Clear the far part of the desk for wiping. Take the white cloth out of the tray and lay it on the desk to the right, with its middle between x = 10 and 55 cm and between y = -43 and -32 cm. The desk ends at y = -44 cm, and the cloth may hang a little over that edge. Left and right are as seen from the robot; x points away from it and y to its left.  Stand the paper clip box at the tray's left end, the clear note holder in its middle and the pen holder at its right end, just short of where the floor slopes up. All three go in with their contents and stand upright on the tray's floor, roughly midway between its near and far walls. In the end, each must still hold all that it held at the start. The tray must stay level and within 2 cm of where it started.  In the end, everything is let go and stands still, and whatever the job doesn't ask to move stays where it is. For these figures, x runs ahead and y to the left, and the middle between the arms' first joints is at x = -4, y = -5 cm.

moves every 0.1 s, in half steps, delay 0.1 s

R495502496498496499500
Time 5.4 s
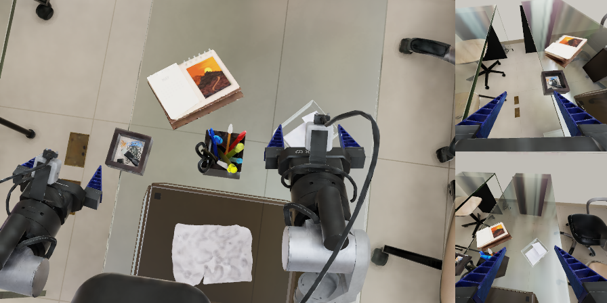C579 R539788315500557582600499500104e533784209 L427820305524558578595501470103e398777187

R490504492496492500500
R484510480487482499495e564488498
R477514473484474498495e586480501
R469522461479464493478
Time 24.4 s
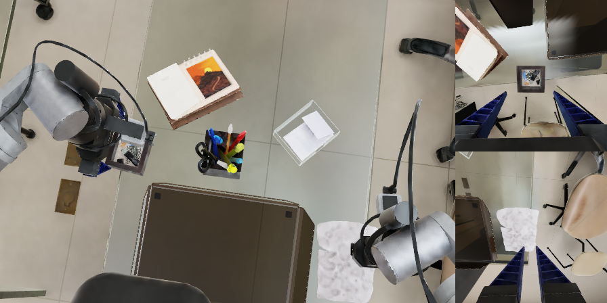C579 R573821256500600504600500495025e592713208 L448825313526596493475500403103e387756269

L497514501
L498504499
hold
hold
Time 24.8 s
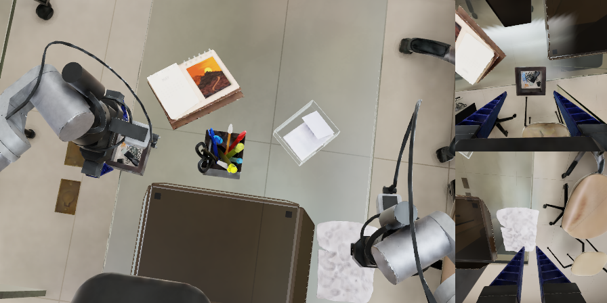C579 R573821256500600504600500495025e592713208 L447827313525597493475500403103e388755270

hold
L501510498
L503520497
L509540495
L511556494
L508550492e510504502
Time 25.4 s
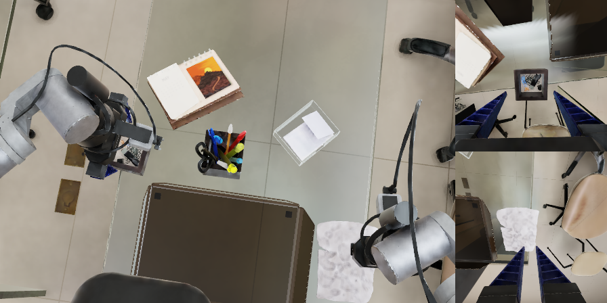C579 R573821256500600504600500495025e592713208 L450834312525597494475500403103e389756270

L504536495e505496504
L499520502
L500512500
L500506500
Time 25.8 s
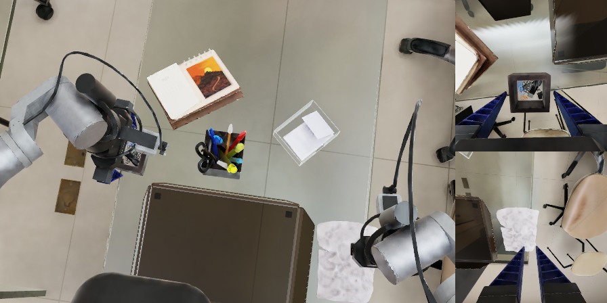C579 R573821256500600504600500495025e592713208 L450839312525597493475500403103e391757270

L500506500
L500504500500500500460e497490507
L498502499500500500460e497488507
L495500502501500503474
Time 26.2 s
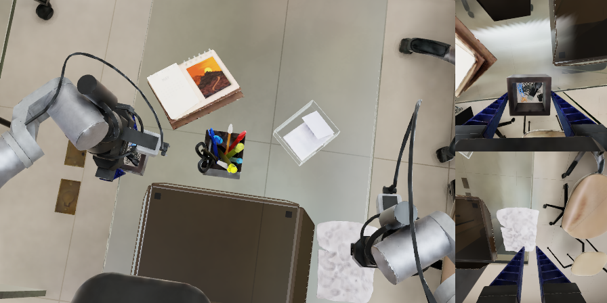C579 R573821256500600504600500495025e592713208 L451840312525596493475500403080e391756270

L497500501499500502484
L497500501500500500484
L497500501500500500484
L497496501
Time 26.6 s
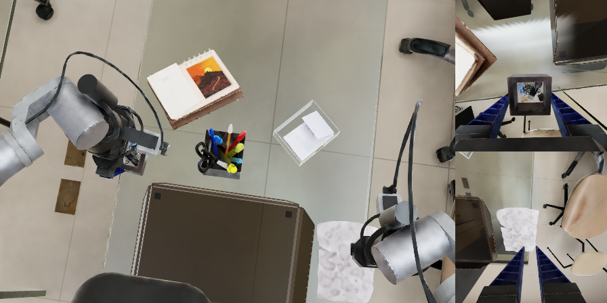C579 R573821256500600504600500495025e592713208 L451840312525597493475500403081e391756271

L500490500
L500476500
L503466499
L504450502
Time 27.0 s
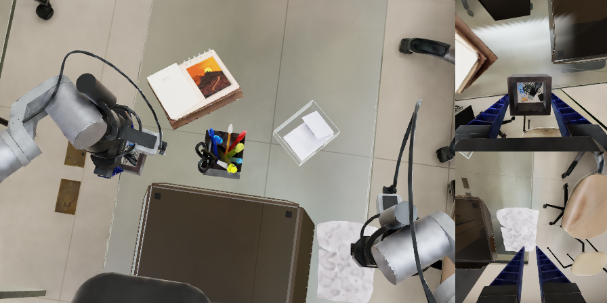C579 R573821256500600504600500495025e592713208 L450836312525597493475499403081e389754271

L504438502e483464515
L503448503e486466514
L502468501
L502486496
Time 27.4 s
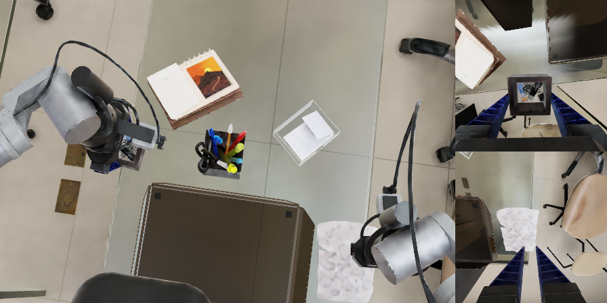C579 R573821256500600504600500495025e592713208 L450827312525597493475500403081e387749273

L503494499
hold
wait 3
L504492491
L508490482
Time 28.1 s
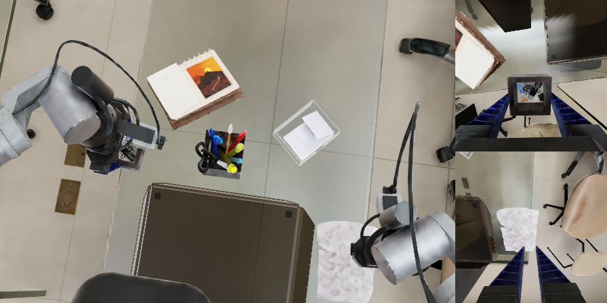C579 R573821256500600504600500495025e592713208 L451826311525597493475500403081e386749273

L517480459500498500490
L520472441
L533468416500498500490
L540466399500494500490
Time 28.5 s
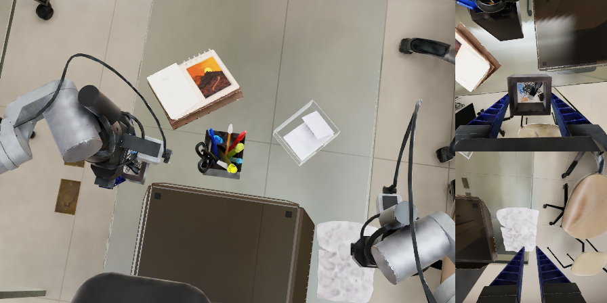C579 R573821256500600504600500495025e592713208 L455820300525597494479499402081e385749272

L548478384501496498490
L550492380501496498490
L552516379500498500490
L549530388500498500490
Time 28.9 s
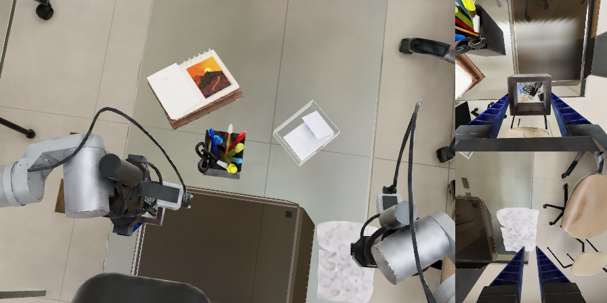C579 R573821256500600504600500495025e592713208 L465818277525597497484501401081e386754269

L536548409
L527560431498500499490
L514564460
L506564481
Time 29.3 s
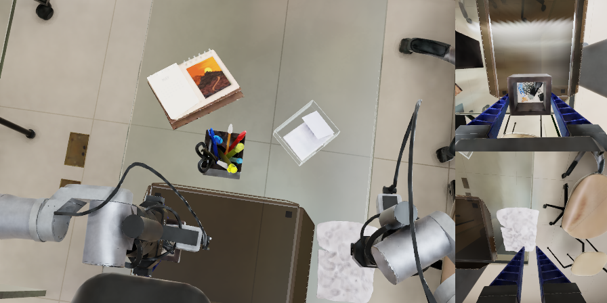C579 R573821256500600504600500495025e592713208 L471829263526596496485500401081e391762265

L499550497
L498534495
L501520498
L502516496
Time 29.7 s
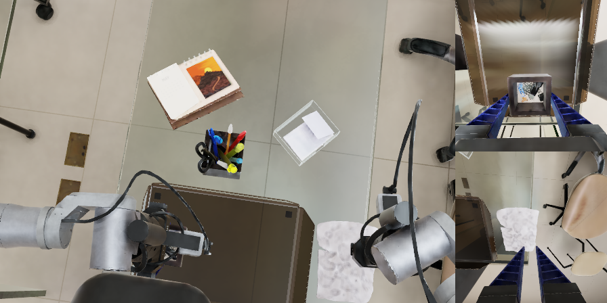C579 R573821256500600504600500495025e592713208 L471837263526597496485500401081e391765263

L501510498
L501508498
L500504500500500500519
L501502498500500500519
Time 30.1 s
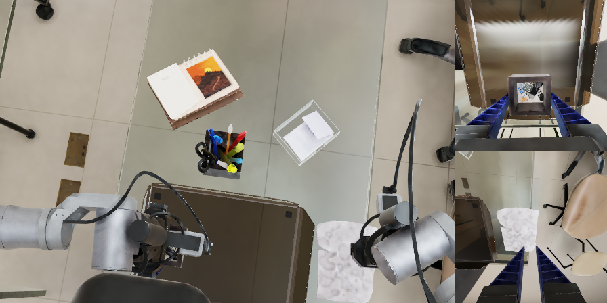C579 R573821256500600504600500495025e592713208 L471838263526597496486500401084e391765262

L501502498500500500515
hold
hold
hold
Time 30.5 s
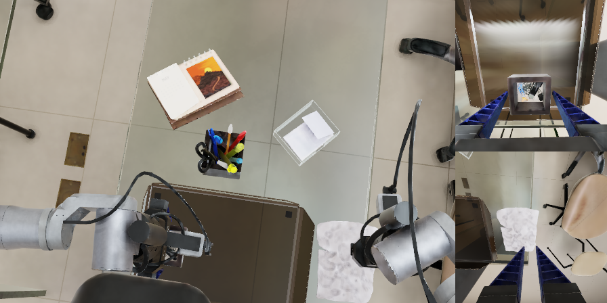C579 R573821256500600504600500495025e592713208 L471838263525597496485500401098e391765262

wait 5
R494496510500496500500 L497490501
R488492519502492501500 L496480500
R476480542506484500500 L486454503
R466472555507478499500 L480432507
R450456579511468500500 L463422521502492496500
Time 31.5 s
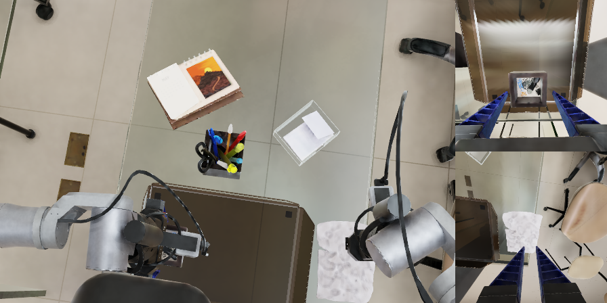C579 R569818263500600506600500506025e591716212 L469830263525597496486499401098e387762263

R443444591512462503500 L444420531500484494500
R436446603516460504500 L419432544501472492500
R434454607516460504500 L406442554502466490500
R431474610514460504500 L398456557501462487500
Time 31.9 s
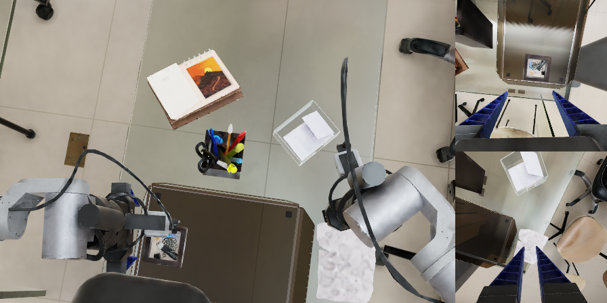C579 R556808283494599514594501535025e588723222 L453816271531595501504499400098e371751259

R430492612513460505500 L399466562504460486500
R432518602508464506500 L409480551502464490500e424436427
R441534595507470505500e447562571 L427488541503472493500e449450440
R453550571505480504500e451558551 L449494529502480494500
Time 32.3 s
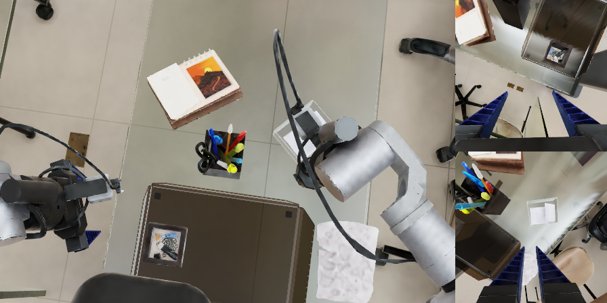C579 R541810304486597519580500560025e581733236 L436811282538592512529500404098e355738247

R466554551503490503500 L466496519501488498500
R484546528 L486498507
R495534513 L494498504
R503516503
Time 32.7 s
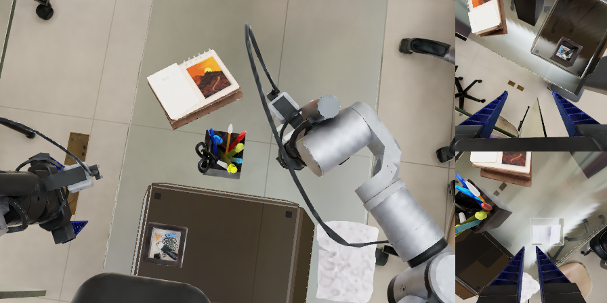C579 R536819312483597520577501564025e574740243 L431811284538591514535500406098e351733243

R503506499
R503504499
R503504499
R503504499
R503504499
hold
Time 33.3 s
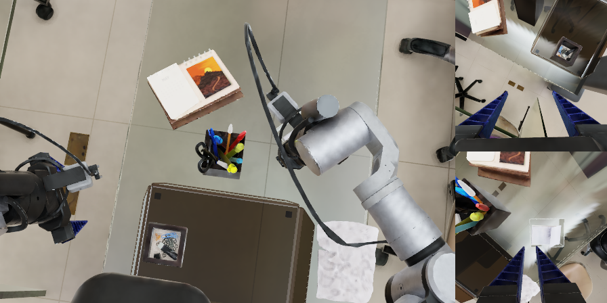C579 R536820312483597519577501564025e574741243 L431811284538591514534500406098e351733243

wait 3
R497508501500500500495
R497518501502500501495
R492538503500500500495
R491554507
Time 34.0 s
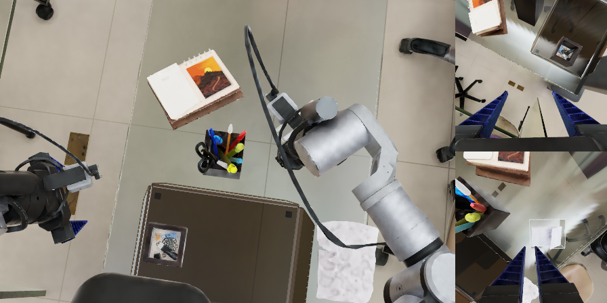C579 R536824312483597520577500564020e572743243 L431811284538591514534500406098e351733243

R488556508
R493550506
R496536505
R497526503
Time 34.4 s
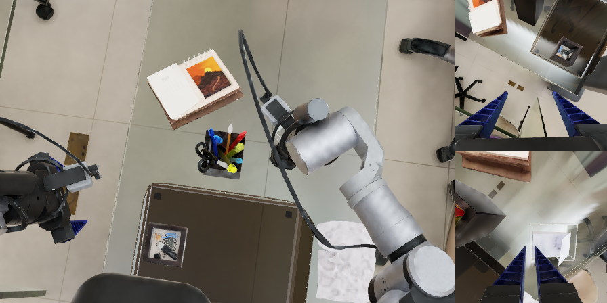C579 R534834314483597520577500564019e568747245 L431811284538591514534500406098e351733243

R498516504
R497510501
R499506502
R499504502
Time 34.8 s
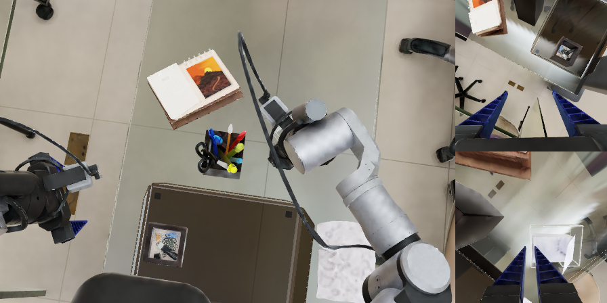C579 R533836314483597520577500564019e567748245 L431811284538591514534500406098e351733243

R500502500500500500480
R500500500502500501480
R498500499502500501492
hold
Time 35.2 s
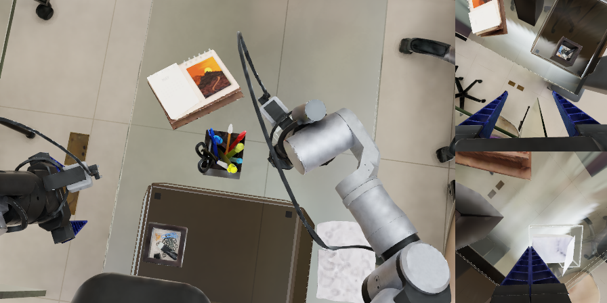C579 R533836314483596520577500564003e567749245 L431811284538591514534500406098e351733243

hold
hold
R500494500
R500490500
R501476503
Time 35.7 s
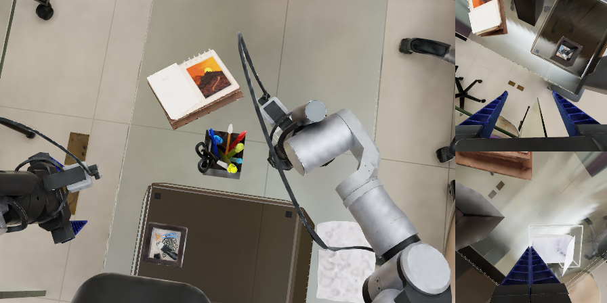C579 R533836314483596520577501564003e568748245 L431811284538591514534500406098e351733243

R503464503
R501446507
R501436507
R501446509
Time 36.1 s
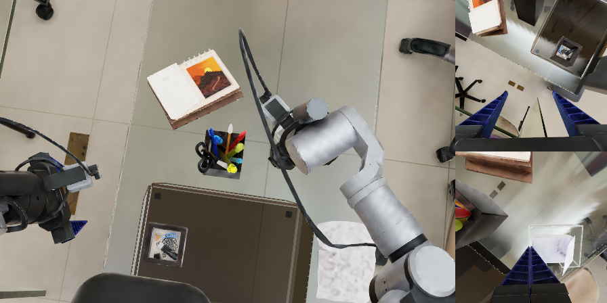C579 R533827313483597519577501563003e569746245 L431811284538591514534500406098e351733243

R501462507e502494501
R501480503e498502499
R498490504
R497498503
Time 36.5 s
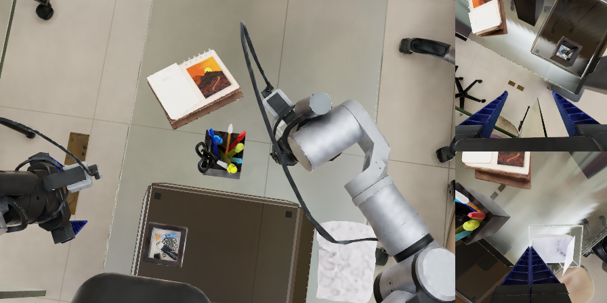C579 R533823314483596520577500563003e571744245 L431811284538591514534500406098e351733243

R498496504
R501496503
R501496503
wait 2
R497498492500498500498
R492498482500496500498
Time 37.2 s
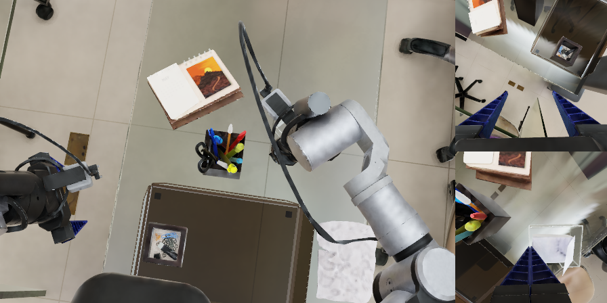C579 R533822314483596520577500564003e571744244 L431811284538591514534500406098e351733243

R484496454498490499498
R476494434498484499498
R465490407500478500498
R459486390500476500498
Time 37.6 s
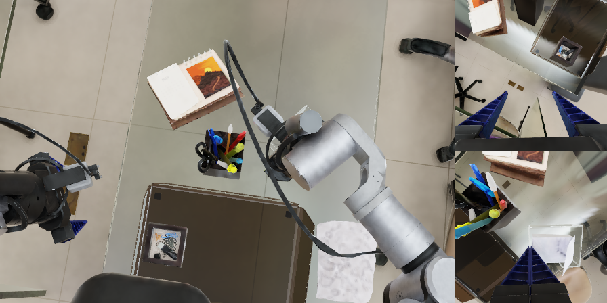C579 R528820302481596519570500571003e575743239 L431811284538591514534500406098e351733243

R455480379498472499498
R453474379498472499498
R448476381500470500498e516506461
R442480383500466500498e508516471
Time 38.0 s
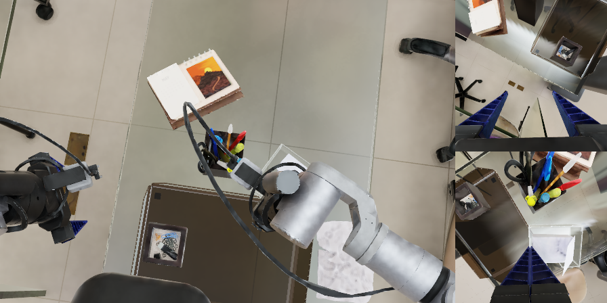C579 R519815278479597515555499584003e580742231 L431811284538591514534500406098e351733243

R430490387499464502498
R422500392499462502498
R417522398497462501498
R418536410497462501498
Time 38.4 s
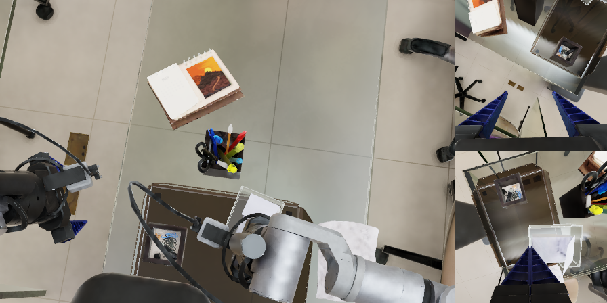C579 R504816258476597510531498595003e578748230 L431811284538591514534500406098e351733243

R434550429496470500498
R450558449497476501498
R475562472498488499498
R488560482
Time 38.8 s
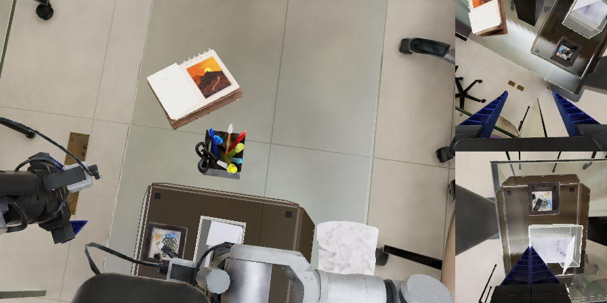C579 R494826248475597505515499599003e571757230 L431811284538591514534500406098e351733243

R498548490
R499534491
R498522495
R497514497
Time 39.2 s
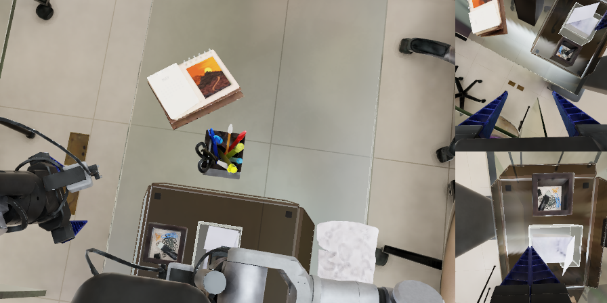C579 R494833247475597505515499599003e570760228 L431811284538591514534500406098e351733243

R495510496
R498508495
R498504495497498501519
R498502495497498501519
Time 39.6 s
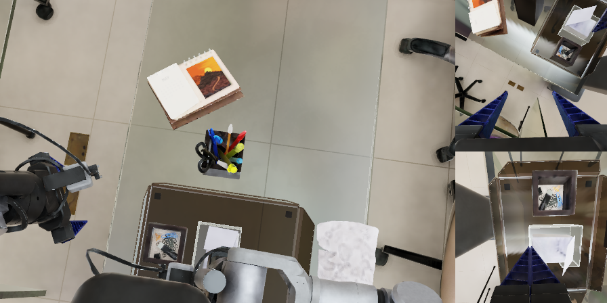C579 R494835247475597504514500599007e570760228 L431811284538591514534500406098e351733243

R498502499500500500513
hold
R500502496
R500502496
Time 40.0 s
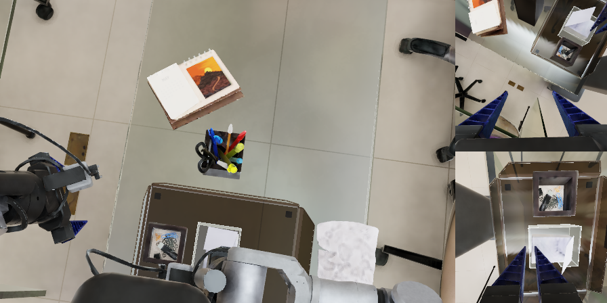C579 R494835247475597504514499599020e570760228 L431811284538591514534500406098e351733243

hold
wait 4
R503488499
R506478500
R516450504
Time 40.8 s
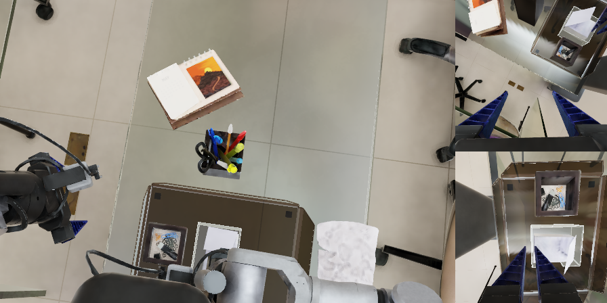C579 R494833246475597503514500599020e571759228 L431811284538591514534500406098e351733243

R521430507
R531408524503500503516
R540398538503500508516
R553398565506500511535
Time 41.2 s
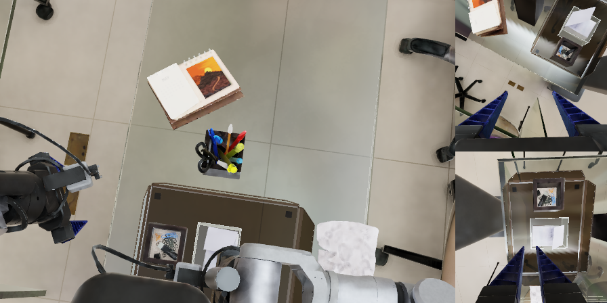C579 R500816248472596502514502599034e578748229 L431811284538591514534500406098e351733243

R560404579508500512528
R565416599508502512536e543412468
R565424605505502513523e527434472
R559444613505504513524
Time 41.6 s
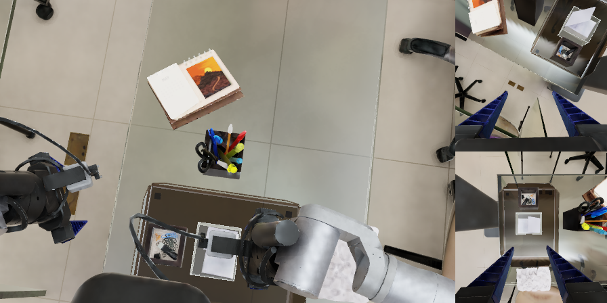C579 R512799264462593503512502599080e586732226 L431811284538591514534500406098e351733243

R552460619505504515514
R539482620504502517513
R530498621504502517507
R517520611503502514507
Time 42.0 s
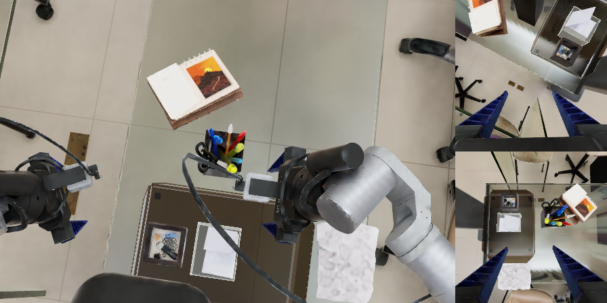C579 R520795288452587506511500599099e585732229 L431811284538591514534500406098e351733243

R509534603501504513500
R494544578500502511500e455552546
R487546557501502509500e457548536
R481534529
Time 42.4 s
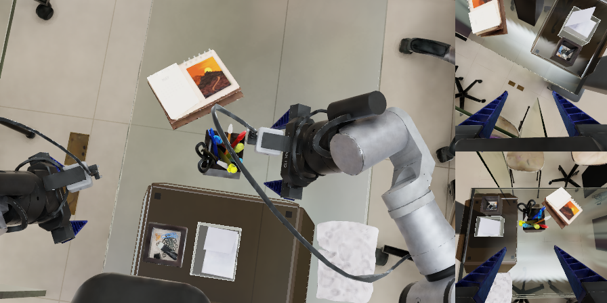C579 R519803305445583507512500599102e578740238 L431811284538591514534500406098e351733243

R488526512
R491512505
R497504501
hold
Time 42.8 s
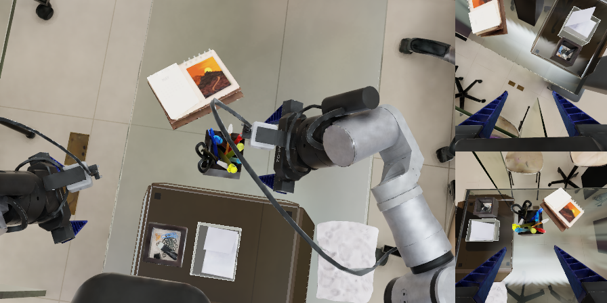C579 R517806306444583507513500599102e575744240 L431811284538591514534500406098e351733243

hold
R495508502
R488516504
R475538503
R466554503500498500500
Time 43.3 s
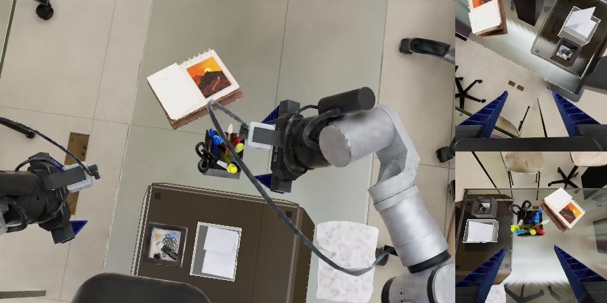C579 R515810307444583508513499599102e573746240 L431811284538591514534500406098e351733243

R462558502
R466554503
R475540503
R482528501
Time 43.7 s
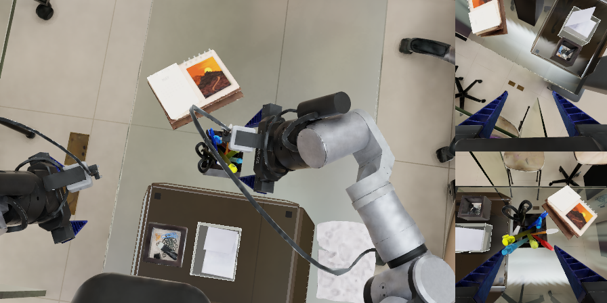C579 R508821307444583507511500599102e568750242 L431811284538591514534500406098e351733243

R490516502
R493510501
R496506500
R497504501
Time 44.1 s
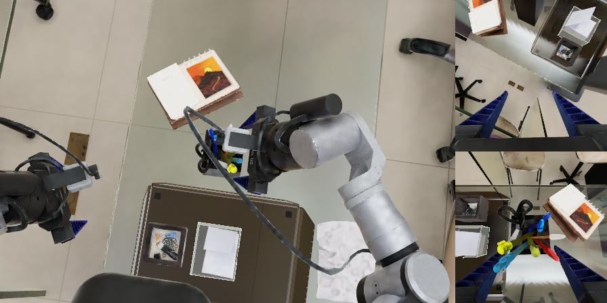C579 R506823308444583507512500599102e567752243 L431811284538591514534500406098e351733243

R500502500500500500460
R500502500500500500460
R500500500501500498471
R498500499500500500483
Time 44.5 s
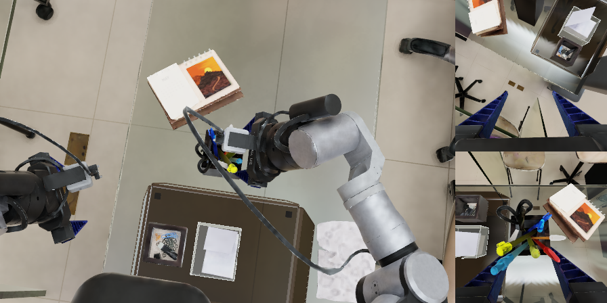C579 R506823308445583507512500599077e566752243 L431811284538591514534500406098e351733243

R500502500500500500483
R500502500500500500483
R500496500
R500492500
R500478500
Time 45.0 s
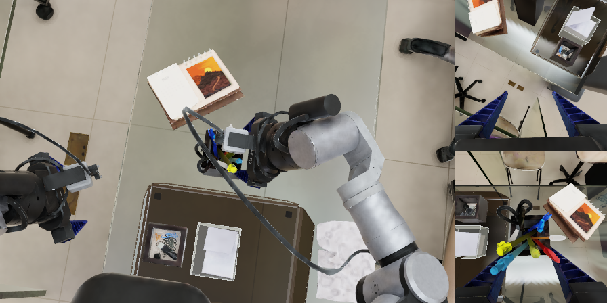C579 R506823308445583507512500599078e567752243 L431811284538591514534500406098e351733243

R500464500
R498444506
R499432508
R499442508
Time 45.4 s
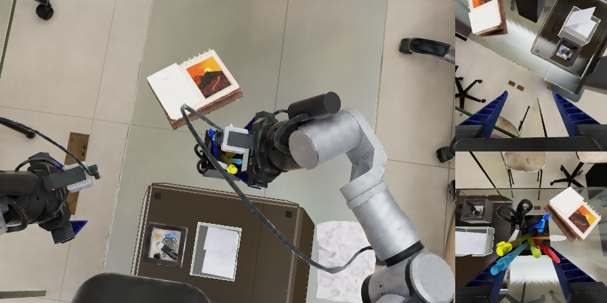C579 R506815307445583506512501599078e569749243 L431811284538591514534500406098e351733243

R500458506
R498476504
R500486506
R500492504
